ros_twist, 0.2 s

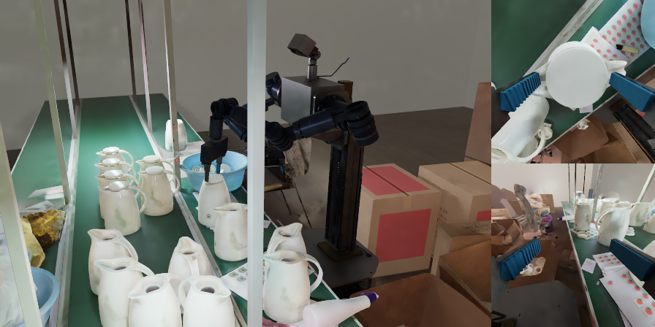R 190 16 201, 17 96 -21, 98 -18 -1, 92. L 484 28 228, 7 -9 -99, -71 -70 1, 92. Camera 950 1741 926, -32 -88 -34, -94 34 0

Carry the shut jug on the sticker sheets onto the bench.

right_twist: {linear: {x: 0.000, y: 0.000, z: 0.000}, angular: {x: 0.00, y: 0.00, z: 0.00}}
right_gripper: {position: 0.092}
left_twist: {linear: {x: 0.000, y: -0.002, z: -0.011}, angular: {x: 0.00, y: -0.02, z: 0.00}}
left_gripper: {position: 0.052}
